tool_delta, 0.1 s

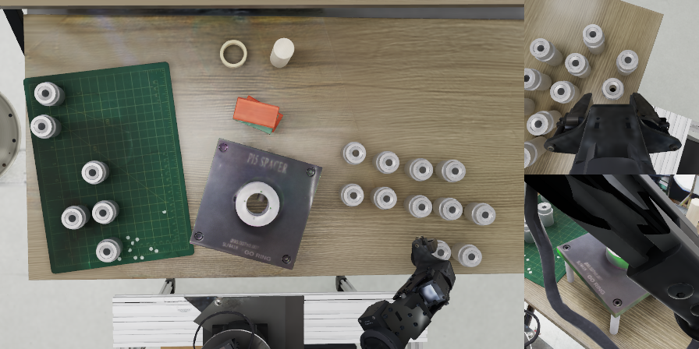R 286 790 -165, 48 86 18, 34 1 -94, 44. Camera 866, 5 100 -5, 100 -5 0

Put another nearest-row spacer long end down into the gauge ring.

R499503503499499500501
